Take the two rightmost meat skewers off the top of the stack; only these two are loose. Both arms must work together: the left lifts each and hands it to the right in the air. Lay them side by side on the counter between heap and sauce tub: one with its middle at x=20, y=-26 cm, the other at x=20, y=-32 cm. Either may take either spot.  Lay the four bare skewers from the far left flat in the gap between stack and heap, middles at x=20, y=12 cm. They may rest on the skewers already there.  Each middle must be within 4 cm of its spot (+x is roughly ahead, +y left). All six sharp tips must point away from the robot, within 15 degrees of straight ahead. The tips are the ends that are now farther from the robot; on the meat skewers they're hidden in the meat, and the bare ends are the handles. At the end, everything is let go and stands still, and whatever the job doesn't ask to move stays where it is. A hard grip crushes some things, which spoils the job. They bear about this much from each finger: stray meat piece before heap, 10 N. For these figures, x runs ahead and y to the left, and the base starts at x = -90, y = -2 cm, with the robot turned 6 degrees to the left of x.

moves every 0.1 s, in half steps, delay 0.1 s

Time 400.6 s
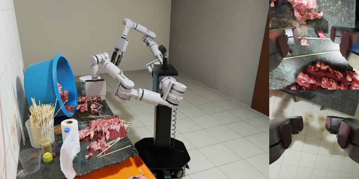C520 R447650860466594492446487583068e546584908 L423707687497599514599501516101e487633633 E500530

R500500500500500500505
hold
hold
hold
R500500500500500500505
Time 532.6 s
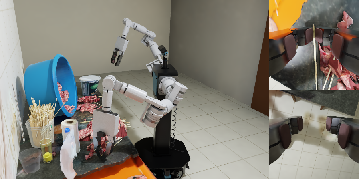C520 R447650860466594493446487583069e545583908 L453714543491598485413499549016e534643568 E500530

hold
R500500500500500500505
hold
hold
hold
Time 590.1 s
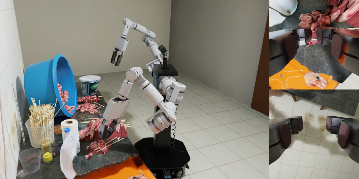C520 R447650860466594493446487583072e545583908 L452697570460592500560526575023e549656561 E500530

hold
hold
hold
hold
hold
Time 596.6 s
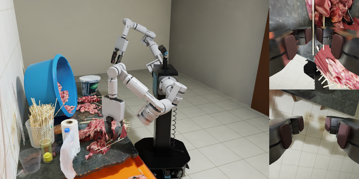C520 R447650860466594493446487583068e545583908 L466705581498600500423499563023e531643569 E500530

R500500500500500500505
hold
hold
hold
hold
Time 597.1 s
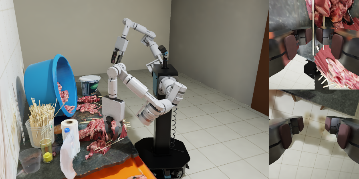C520 R447650860466594493446487583072e545583908 L466705581498600500423499563025e531643569 E500530

hold
hold
R500500500500500500505
hold
hold
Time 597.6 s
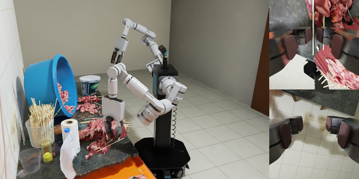C520 R447650860466594493446487583069e545583908 L466705581498600500423499563024e531643569 E500530

hold
R500500500500500500505
hold
hold
hold
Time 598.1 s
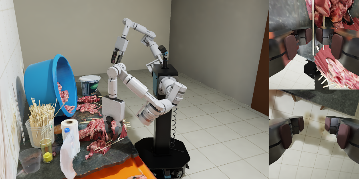C520 R447650860466594493446487583069e545583908 L466705581498600500423499563024e531643569 E500530

R500500500500500500505
hold
hold
hold
hold
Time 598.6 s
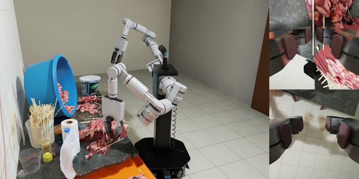C520 R447650860466594493446487583073e545583908 L466705581498600500423499563025e531643569 E500530

hold
hold
hold
hold
hold
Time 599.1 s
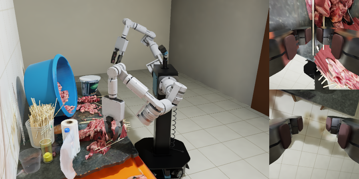C520 R447650860466594493446487583070e545583908 L466705581498600500423499563023e531643569 E500530

hold
R500500500500500500505
hold
hold
hold
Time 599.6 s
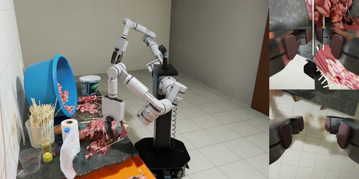C520 R447650860466594493446487583068e545583908 L466705581498600500423499563025e531643569 E500530

R500502500500500500505
hold
hold
hold
hold
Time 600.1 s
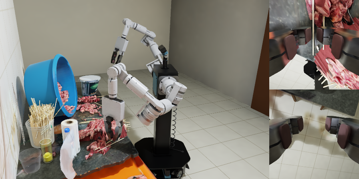C520 R447650860466594493446487583073e545583908 L466705581498600500423499563024e531643569 E500530

hold
hold
R500500500500500500505
hold
hold
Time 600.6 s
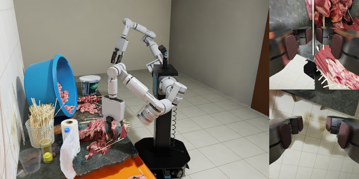C520 R447650860466594493446487583068e545583908 L466705581498600500423499563023e531643569 E500530

hold
R500500500500500500505
hold
hold
hold
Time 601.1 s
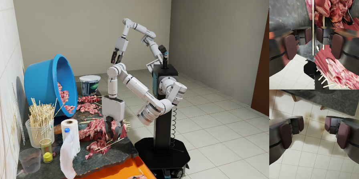C520 R447650860466594493446487583069e545583908 L466705581498600500423499563025e531643569 E500530

hold
hold
hold
R500500500500500500505
hold
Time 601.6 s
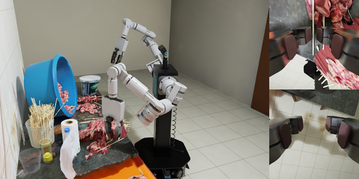C520 R447650860466594493446487583072e545583908 L466705581498600500423499563023e531643569 E500530

hold
hold
R500500500500500500506
hold
hold
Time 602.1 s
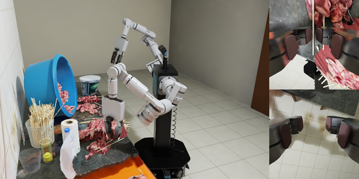C520 R447650860466594493446487583068e545583908 L466705581498600500423499563025e531643569 E500530

hold
hold
hold
hold
hold
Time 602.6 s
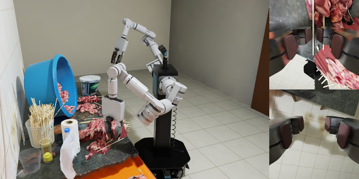C520 R447650860466594493446487583071e545583908 L466705581498600500423499563024e531643569 E500530

hold
hold
hold
R500500500500500500505
L502512500
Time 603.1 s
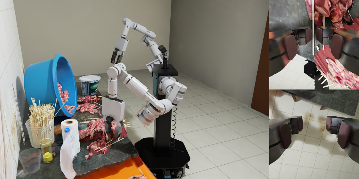C520 R447650860466594493446487583072e545583908 L466705581498600500423499563023e532644569 E500530

L504524500
L506528500
R500500500500500500506 L504522500
L502520500
L500520500
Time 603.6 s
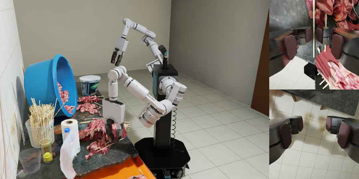C520 R447650860466594493446487583069e546583908 L466711582499600500423499564025e533646568 E500530

L500520500
L502516500
L502514498
L502516498
L500512500500498498492
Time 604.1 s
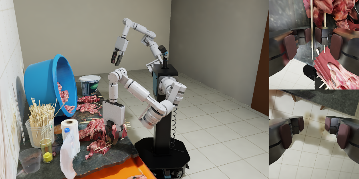C520 R448650860466594493446487583070e546583908 L466713582498600500423498564024e534648567 E500530

L502514498500498498492
L500500500500500500505 B500500500
L500500500500500500500 B500500500
R500500500500500500505 L506508496
L502504498
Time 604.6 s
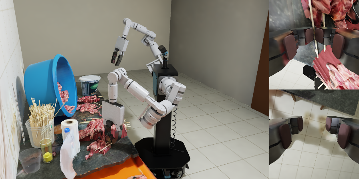C520 R448650861466594493446487583073e546583908 L465713583498600500423498564016e534648567 E500530

hold
hold
R500500500500500500505
hold
hold
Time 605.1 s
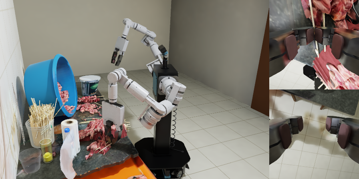C520 R448650861466594493446487583068e546583908 L465714583498600500423498564016e533648567 E500530

hold
R500500500500500500505
hold
hold
hold
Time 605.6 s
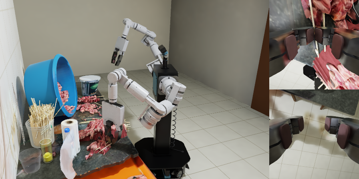C520 R448650861466594493446487583070e546583908 L465714583498600500423498564016e533648567 E500530

hold
hold
hold
hold
hold
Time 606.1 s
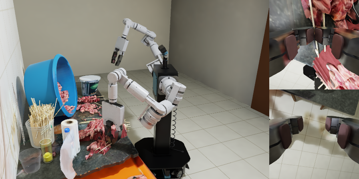C520 R448650861466594493446487583073e546583908 L465714583498600500423498564016e533648567 E500530

hold
hold
R500500500500500500505
hold
hold
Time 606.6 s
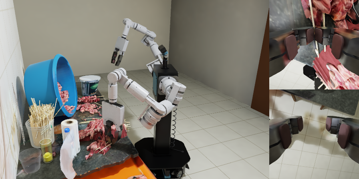C520 R448650861466594493446487583069e546583908 L465714583498600500423498564016e533648567 E500530

hold
R500500500500500500506
hold
hold
hold
